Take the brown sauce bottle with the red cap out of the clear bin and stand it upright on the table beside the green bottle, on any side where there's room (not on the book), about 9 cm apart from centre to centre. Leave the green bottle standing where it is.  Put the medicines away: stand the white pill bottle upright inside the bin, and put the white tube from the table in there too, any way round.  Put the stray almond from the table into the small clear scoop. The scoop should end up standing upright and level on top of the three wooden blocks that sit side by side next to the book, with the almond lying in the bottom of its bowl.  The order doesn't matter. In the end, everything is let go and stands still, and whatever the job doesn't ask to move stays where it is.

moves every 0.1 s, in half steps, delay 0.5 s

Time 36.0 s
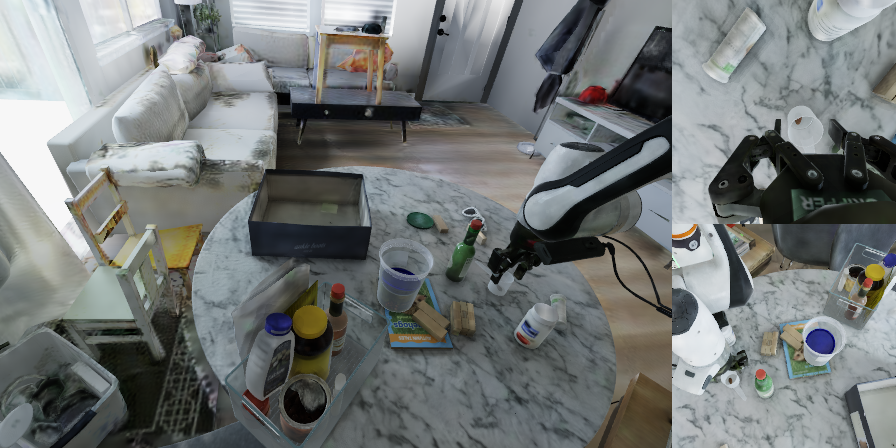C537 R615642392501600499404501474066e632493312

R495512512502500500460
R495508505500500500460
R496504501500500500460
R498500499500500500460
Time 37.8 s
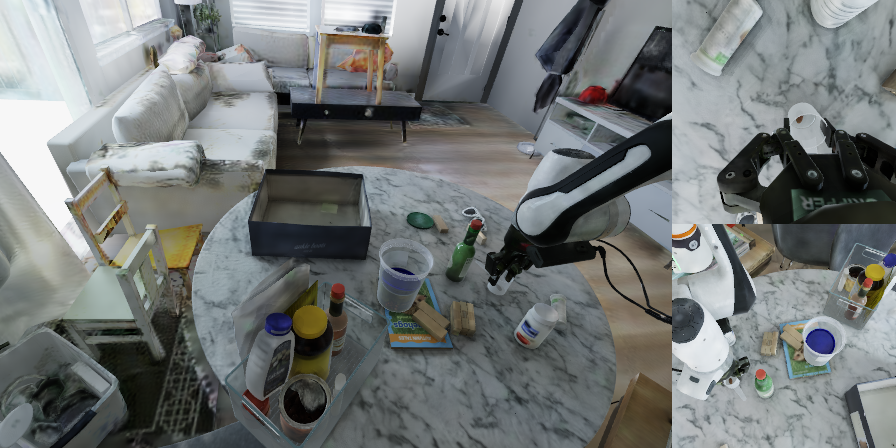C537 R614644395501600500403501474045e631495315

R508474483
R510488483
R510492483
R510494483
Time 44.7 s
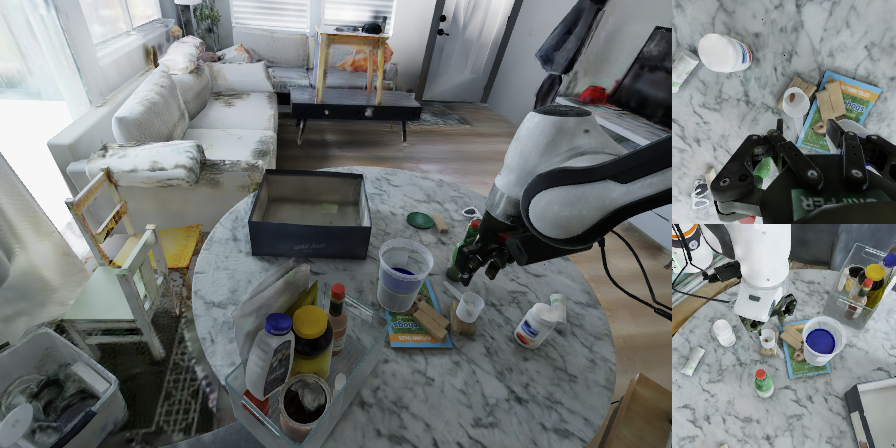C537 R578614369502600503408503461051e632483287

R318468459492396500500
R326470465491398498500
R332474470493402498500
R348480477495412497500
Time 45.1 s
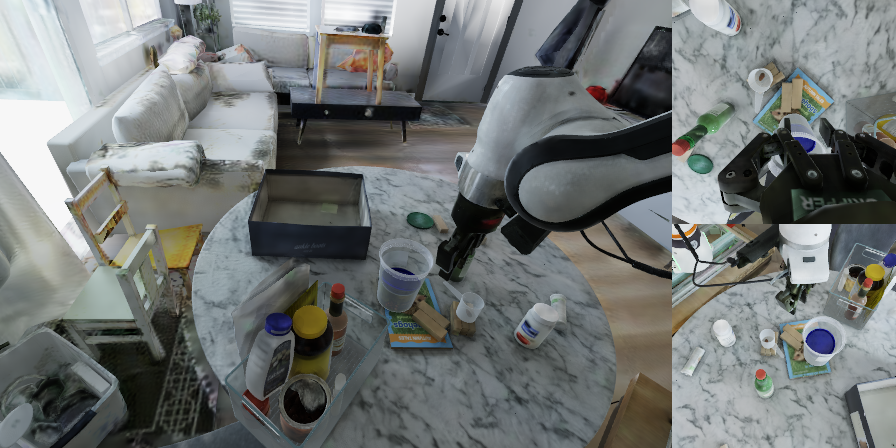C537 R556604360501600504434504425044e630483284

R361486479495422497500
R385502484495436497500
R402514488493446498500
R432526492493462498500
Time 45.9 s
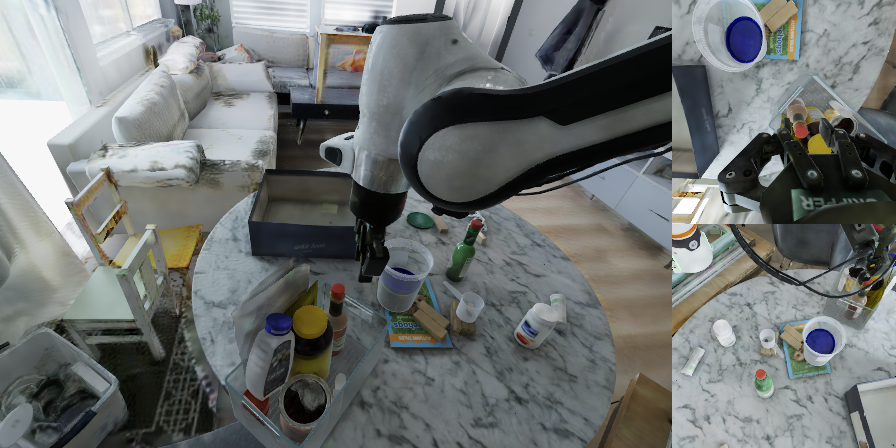C537 R515595349499600503512503401044e616489294

R481502499498494500500
R483502498498494500500
R483504496498494500500
R487504497
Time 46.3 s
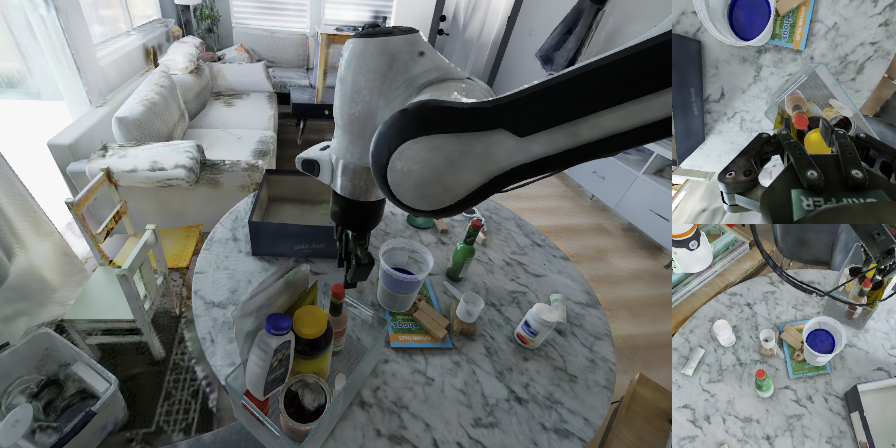C537 R512599349500600501520501402044e612492297

R491506498
R496504501
hold
hold
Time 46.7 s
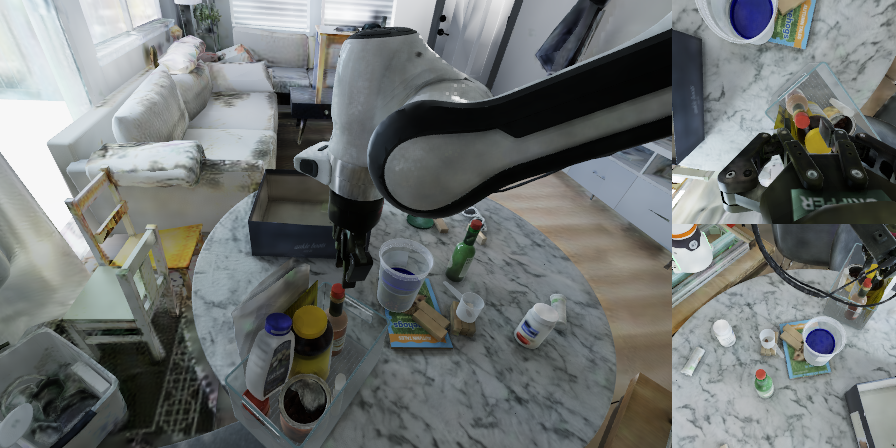C537 R510598349500600502522502402044e612492297

hold
R501496498
R501498496
R501498496
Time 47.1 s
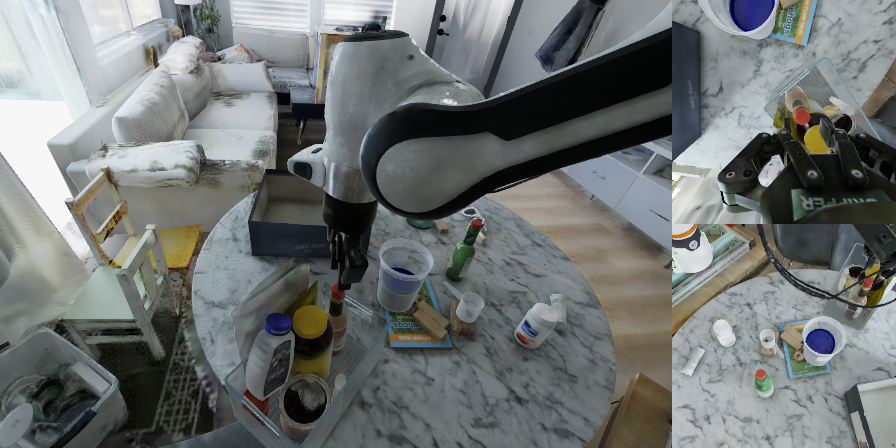C537 R509599349500600501523501403044e611493298

R501498496
R503498497
R503498497
R503508497
R501518496
R501540496
R500562494
R497572495
R493574496
R494560500
R494546501
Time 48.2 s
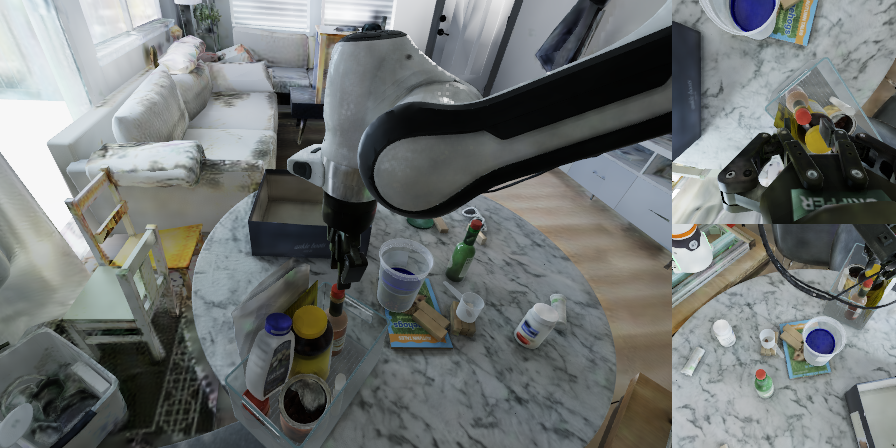C537 R509600349500600501523500403044e610494298

R495528503
R497516505
R497510505505502503500
R497508505505502503500
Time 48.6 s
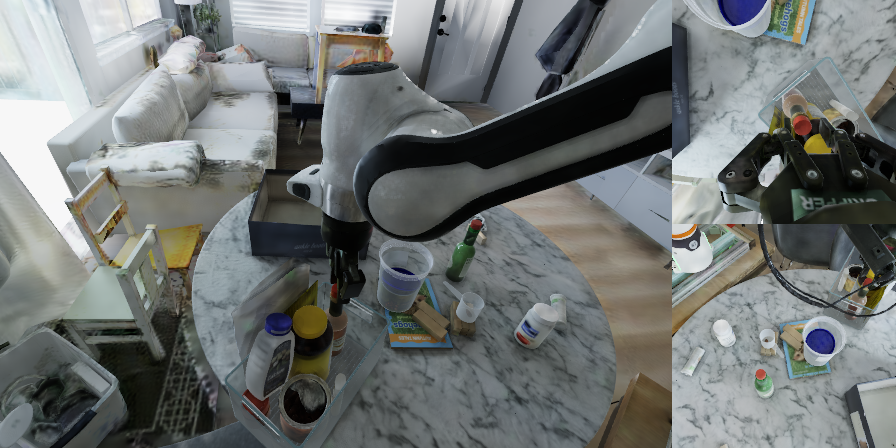C537 R509609347501600498524498403044e608496300

R497508505505502503500
R497508505505502503500
R499508504504502501460
R501508504504502501460
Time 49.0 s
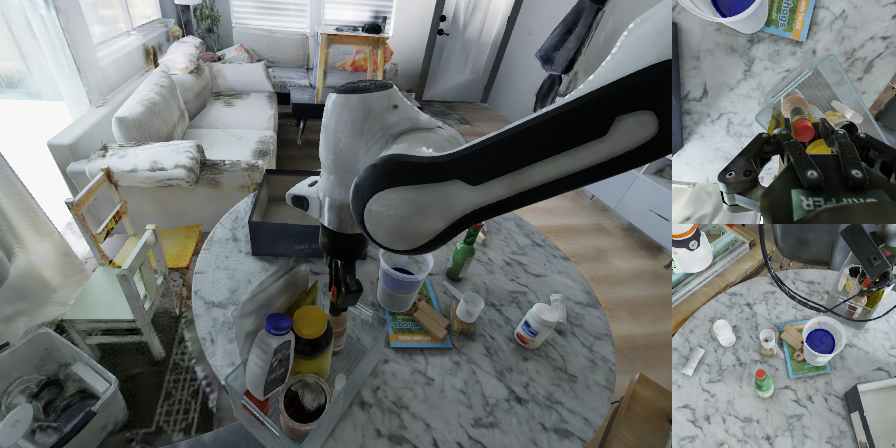C537 R509612347501600498524498403044e607497301

R501504504504500499460
R500502502502500500469
R502502501502500500471
R502502501500500500472
R502502501500500500472
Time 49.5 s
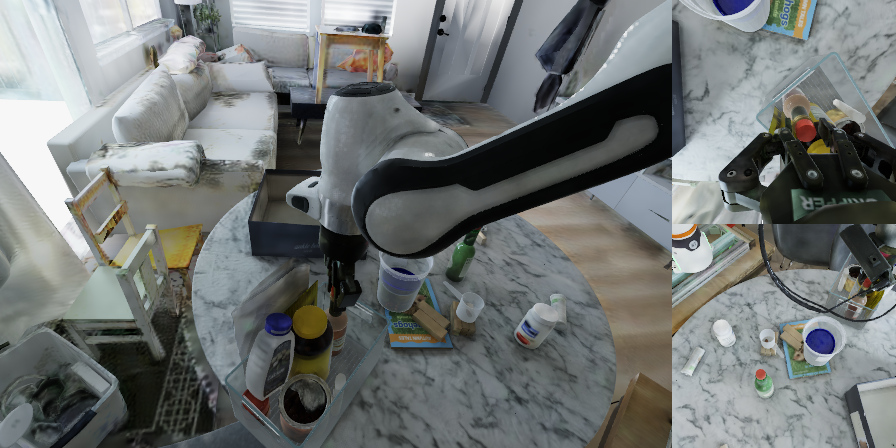C537 R509612348500600499523499403031e607497301

hold
hold
hold
hold
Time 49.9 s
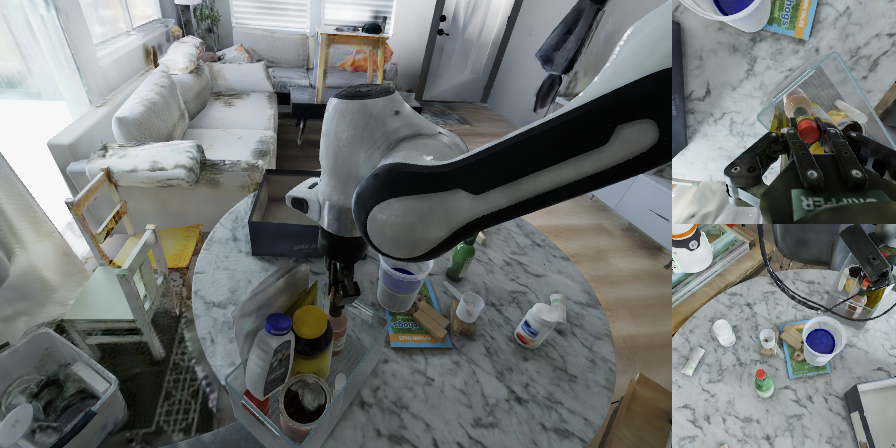C537 R508612348500600500523500403029e607497301

R504492501
R506482499
R512452497
R519424493
R526380487
R532344480
R536328472
R535326466
R529350466494496501490
R523372469492496502490
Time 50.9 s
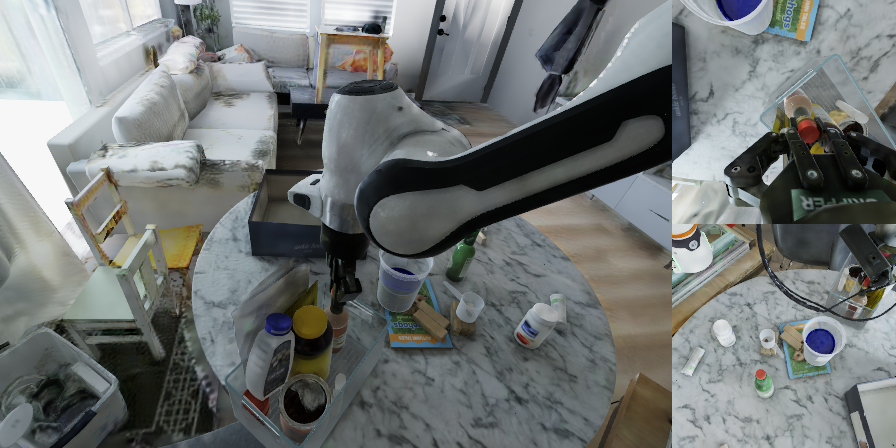C537 R510609349500600501522501403029e609495299

R516406473492494500490
R509428477490494501490
R501450479490494501490
R497462480490496502490
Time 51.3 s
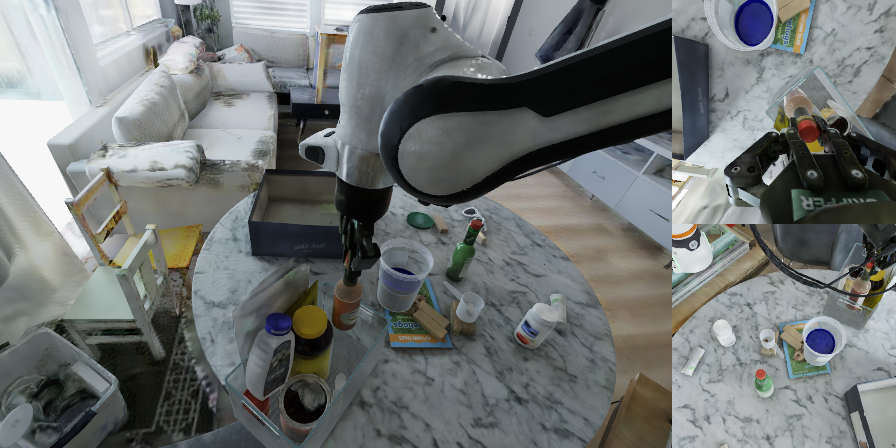C537 R514588348500600504521504402029e616489293

R495466481490496502490
R493468479490496502490
R493468479490494502490
R493468479490494502490
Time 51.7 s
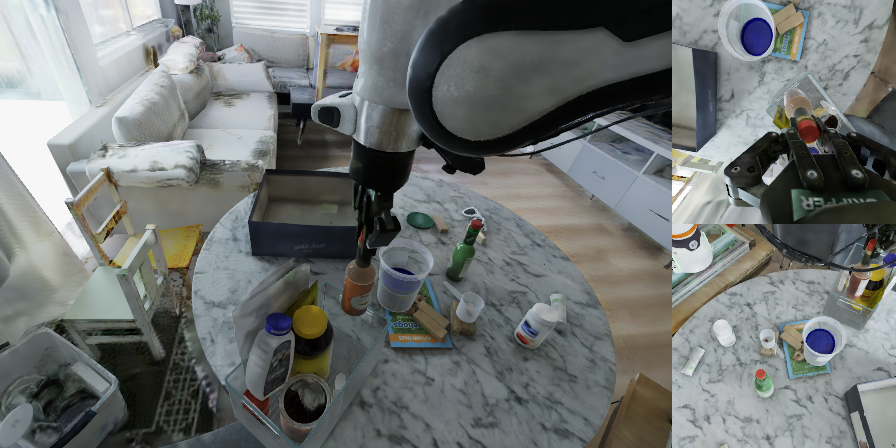C537 R517579347501600504521504402029e620487288

R494470483492496502490
R498476490
R499486496
hold
R500504500
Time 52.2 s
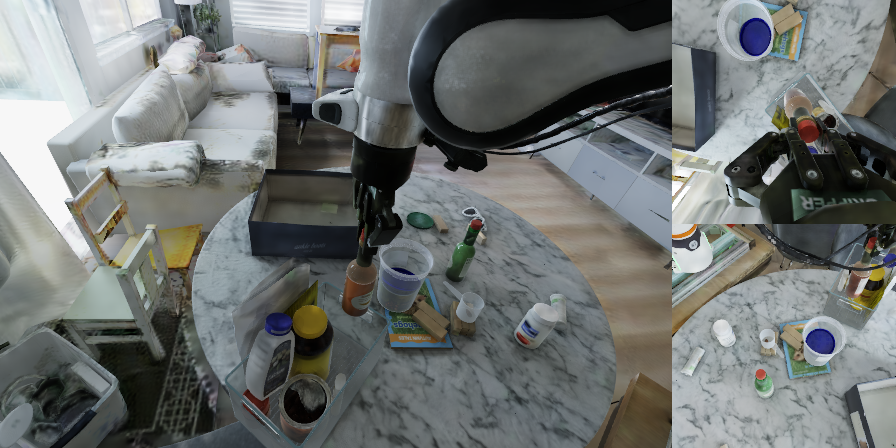C537 R517578346500600502522502402029e620486288

R500506500
R500506500
R500506500
R500506500
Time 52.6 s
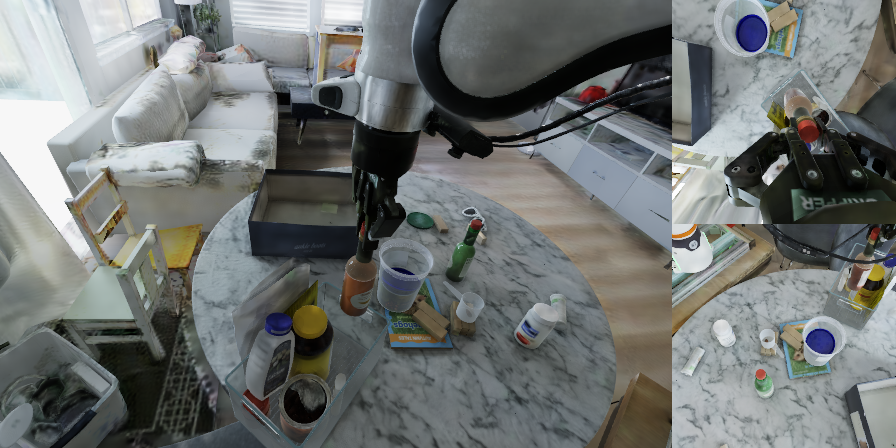C537 R516574344500600500523500403029e620486288

R500506500
R500506500
R498504500
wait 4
R499488502
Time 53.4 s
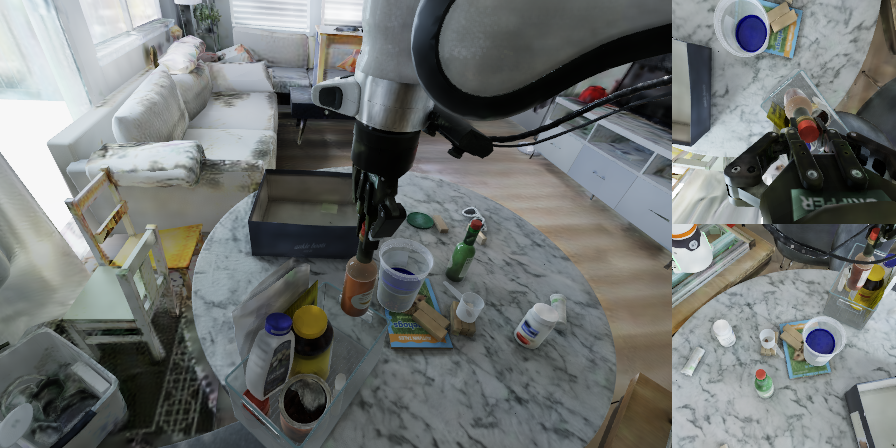C537 R517575344500600500523500403029e620486288

R500478502
R515452509
R531426517
R575420535
R614424552
R649450566
R668476571
R678500567
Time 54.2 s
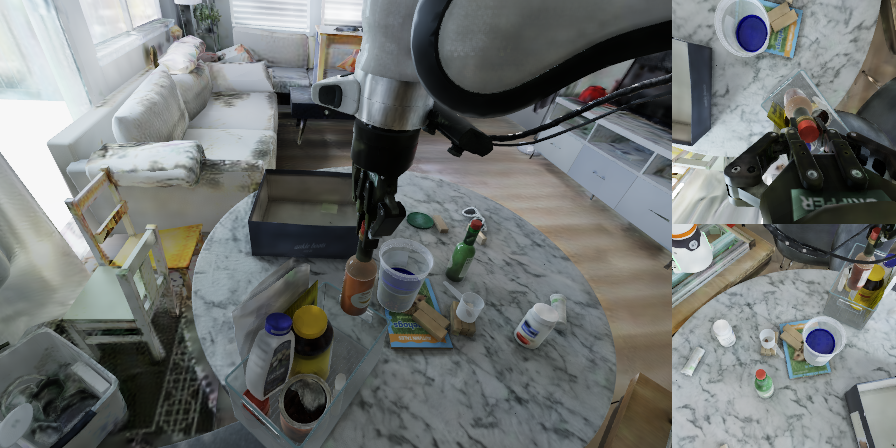C537 R517573345500600500523500403029e622486287

R678512560
R673518557
R669518558
R664518562
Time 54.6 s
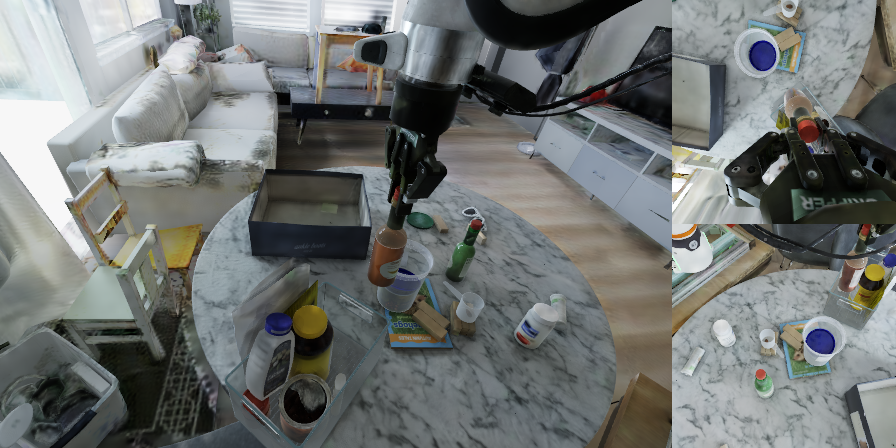C537 R533564356500600500522500403029e628483283

R663518564503498505490
R661524565503498505490
R659530565503498505490
R650552561505496503490
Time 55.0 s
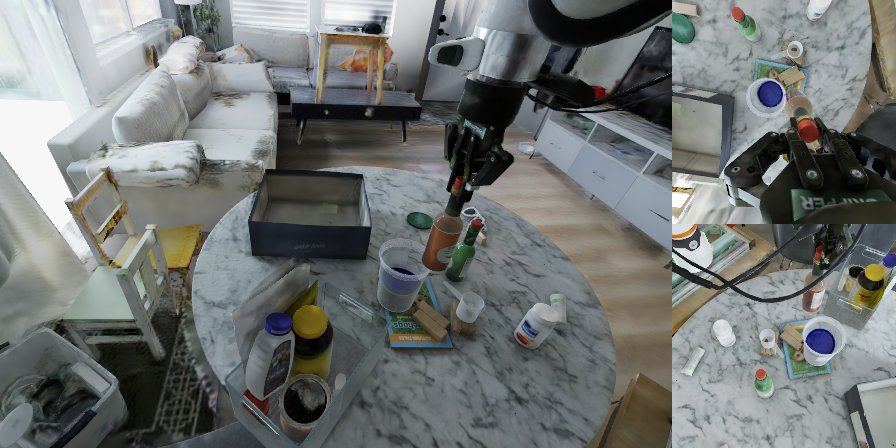C537 R559566367502600499522498402029e635481278

R641572559505496503490
R606606545
R579634534
R540648519
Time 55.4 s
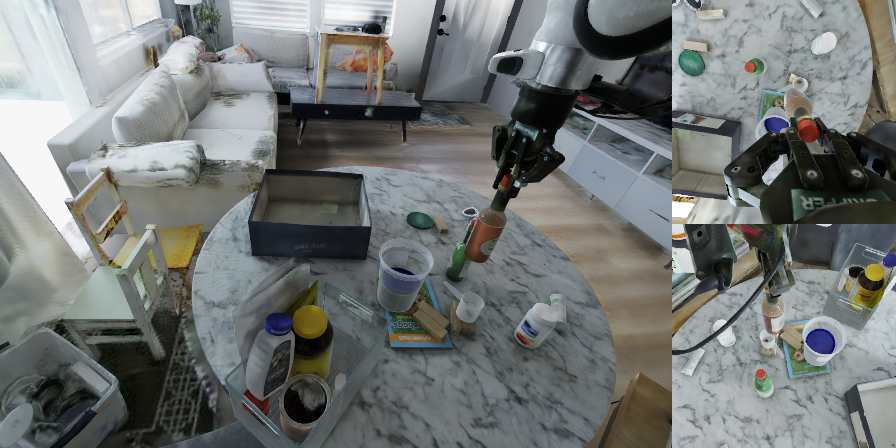C537 R584570378501600498522498402029e640481276

R517652510
R503632505
R501610506
R499578504
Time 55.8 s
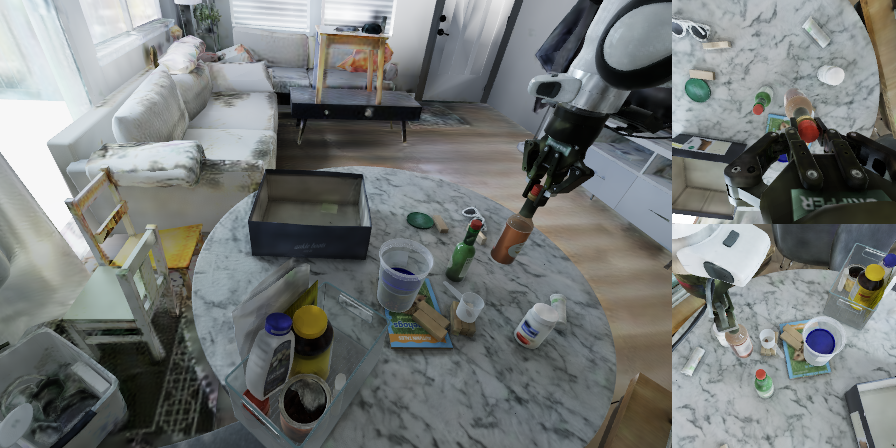C537 R603582386499600499521500402029e642481279

R497556505
R495536505
R495528503
R495516503
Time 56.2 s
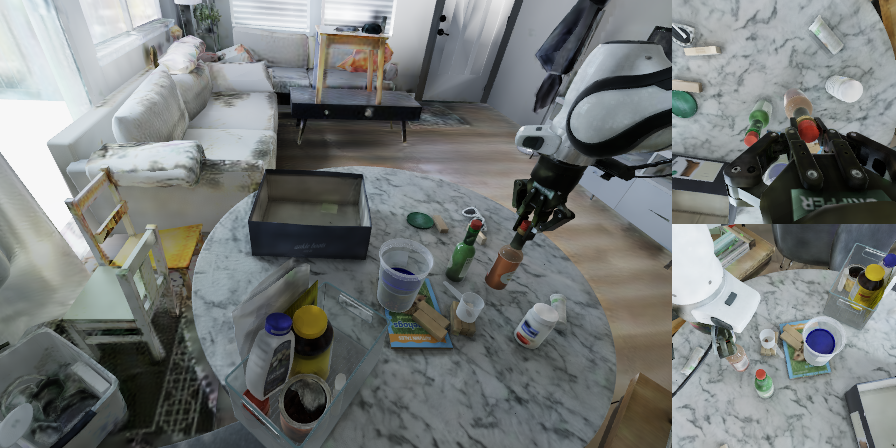C537 R605604387500600499522499402029e639482287

R494510501
R494504501
R494502501
R494500500
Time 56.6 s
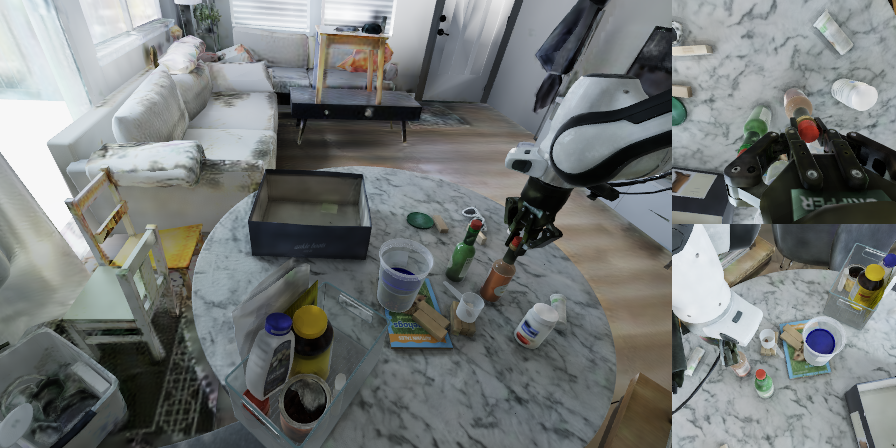C537 R605611387500600499522499402029e637483291

R496502499
R496502499502498501540
R500502498500500500540
R502500500500500500540
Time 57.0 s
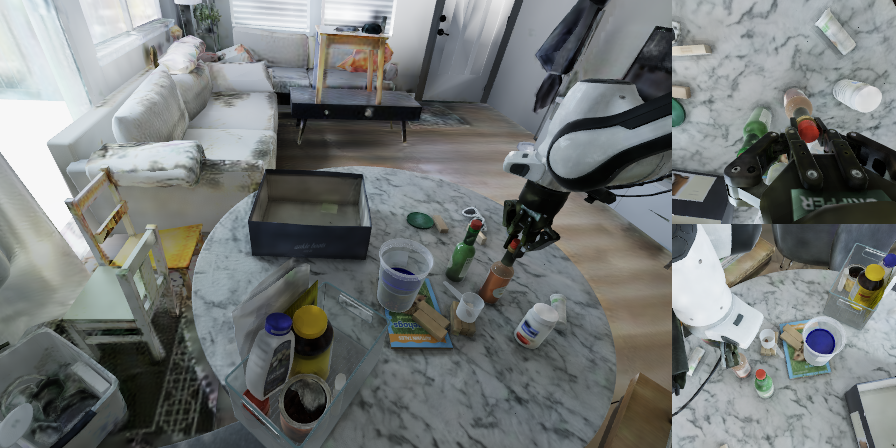C537 R605612387501600499522499402029e637484292

R504500499500500500532
R502500500500500500522
R501500498500500500513
hold
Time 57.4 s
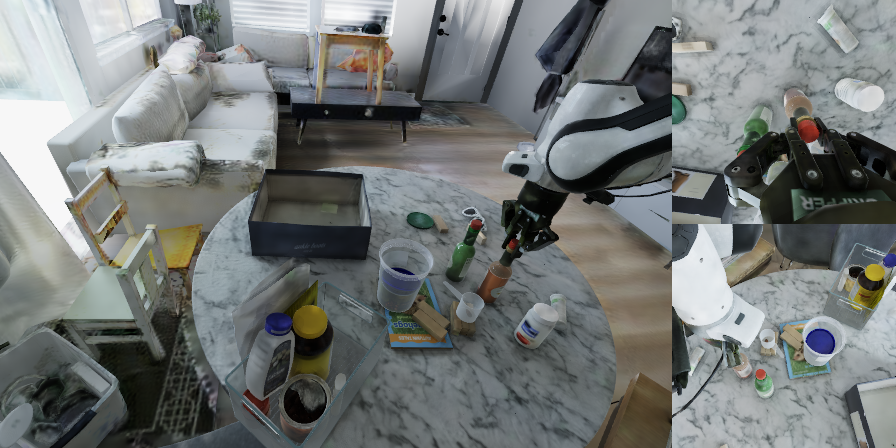C537 R604613387500600500523500403037e637484292

hold
hold
hold
R501488498
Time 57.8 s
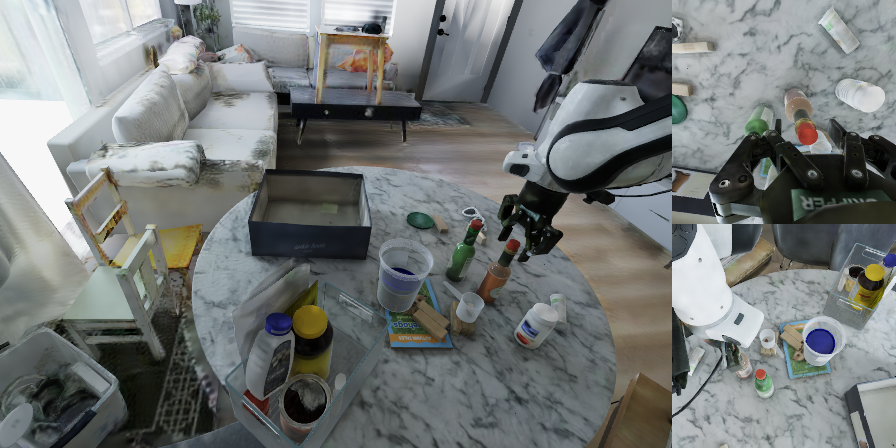C537 R605613388500600501523501403069e637484292

R501478498500498500500
R501446496500494500500
R504418491498490499500
R512400472498486499500
R519392460498482499500
R531426434497478497500
R544464413499476496500
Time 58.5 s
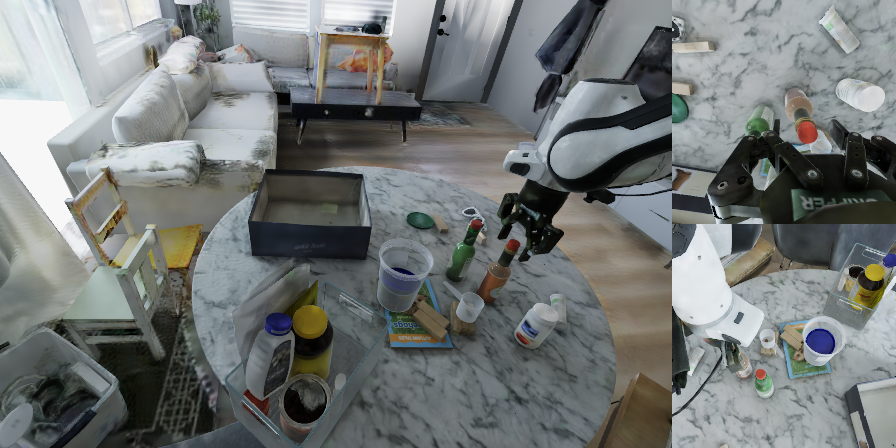C537 R605611388499600501524502403069e638483290

R556524387499474494500
R564566370499474494500
R559592382501476496500
R553602398503476495500
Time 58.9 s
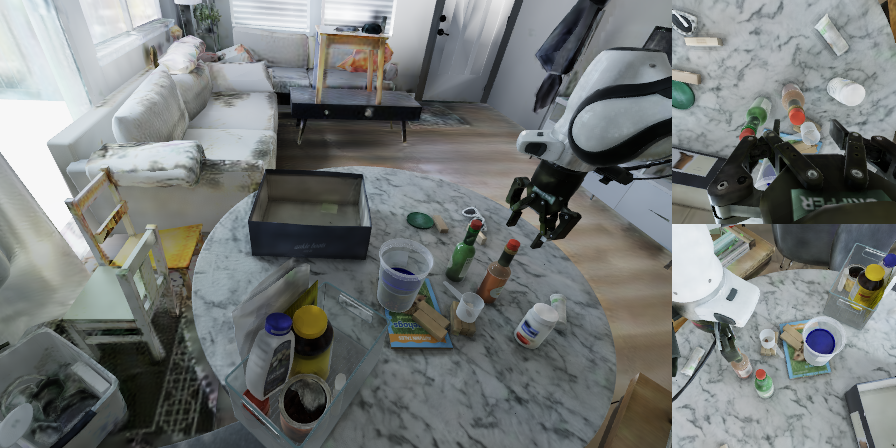C537 R605597384498600501531502405069e642481281

R538596431503480495500
R526586456503484497500
R516562482503488497500
R510546499503490495500
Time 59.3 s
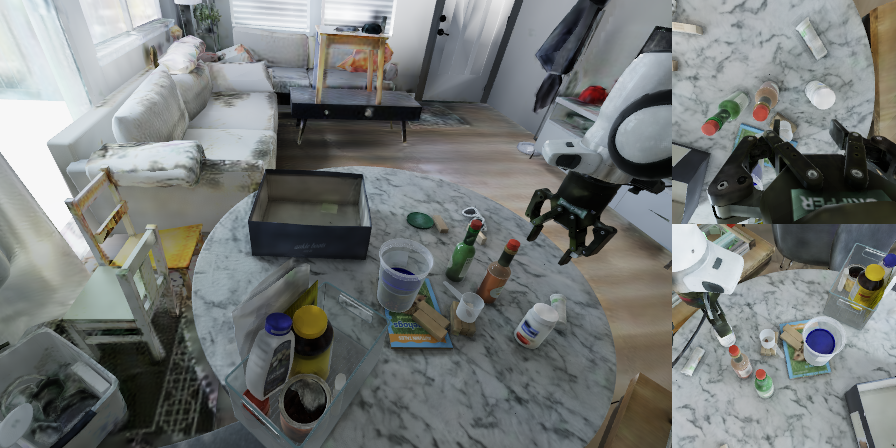C537 R612603368498600498542499409069e646480272

R508528508503494495500
R505516513503496495500
R507510513501496496500
R507506511
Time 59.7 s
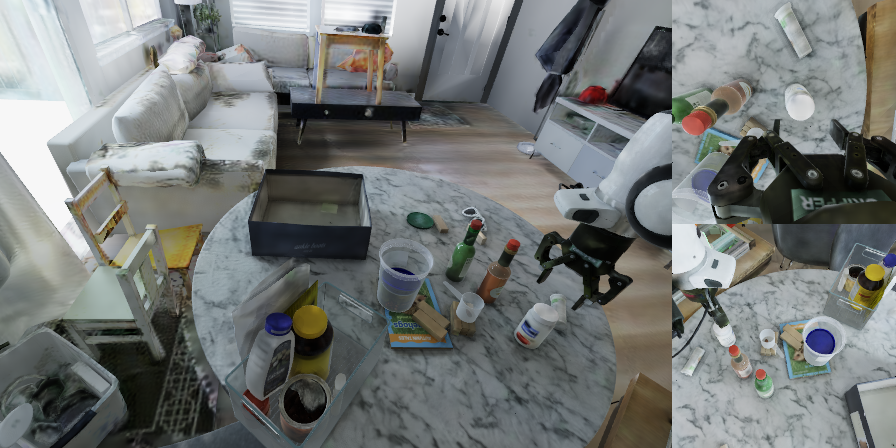C537 R616617358498600499549500413069e648480269

R507506511
R507506511
R505506511
R502504510
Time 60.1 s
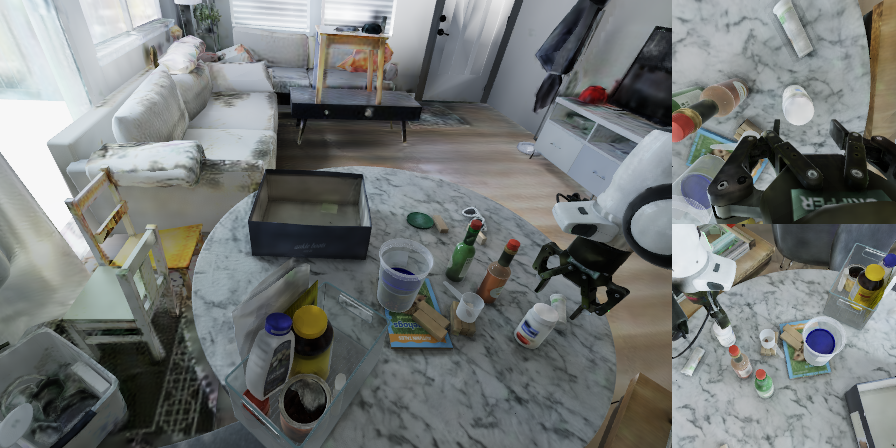C537 R616619357498600500550501414069e647480271

R500502508
R500498508
R499498504
hold
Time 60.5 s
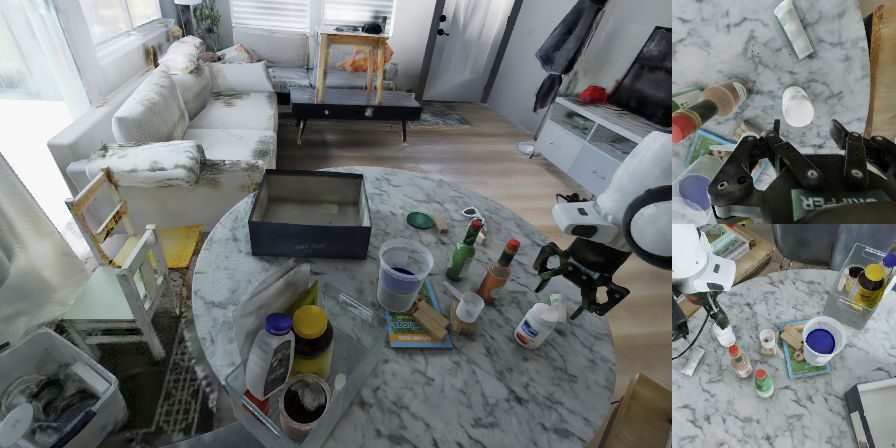C537 R617620358499600500552501414069e647480272

hold
hold
hold
R500510498
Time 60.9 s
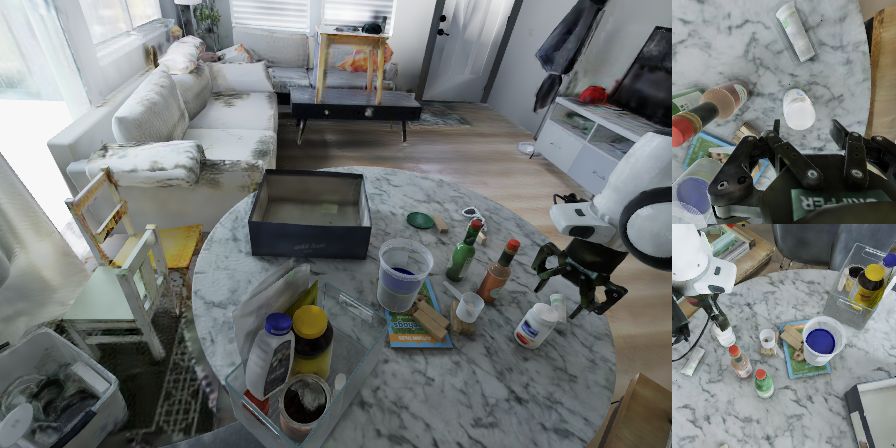C537 R617620359500600500552500415069e646480273

R499524496
R499542496
R500556498
R499556496
R499552494
R499534494
R497520495
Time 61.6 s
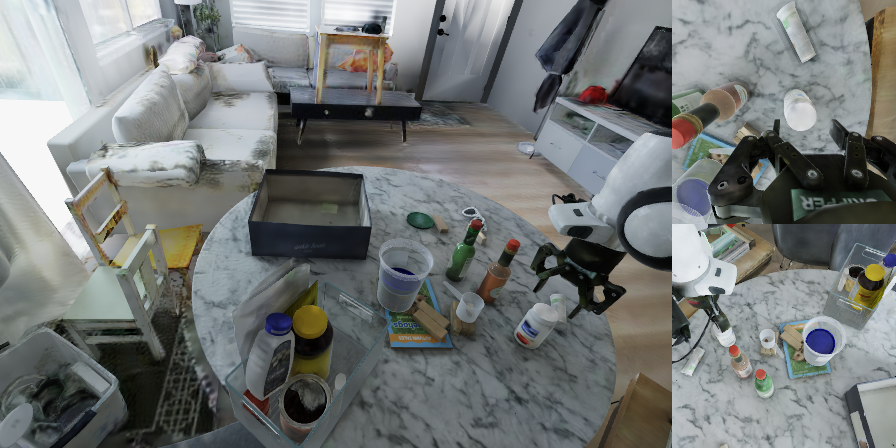C537 R617622359500600500552500415069e645480275

R497508497
R495502497
R495500497
R495500497
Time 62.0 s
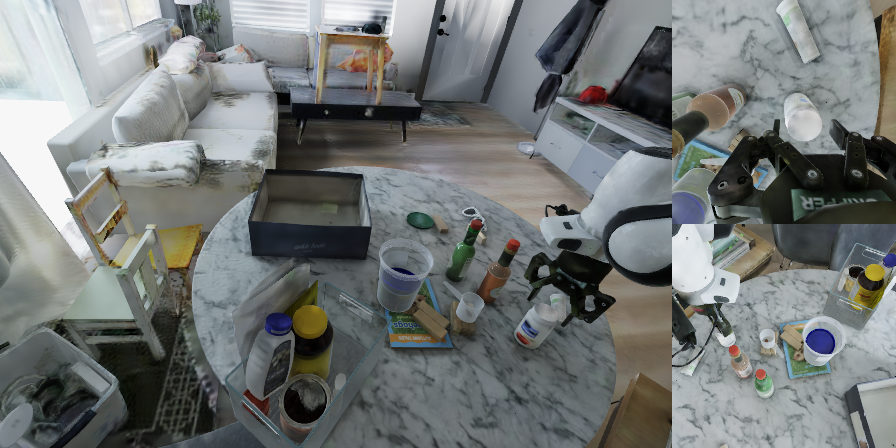C537 R617629359501600499553499415069e643481281

R497502495501502504460
R499502494500502502460
R500502494500500502460
R501500496500500500460
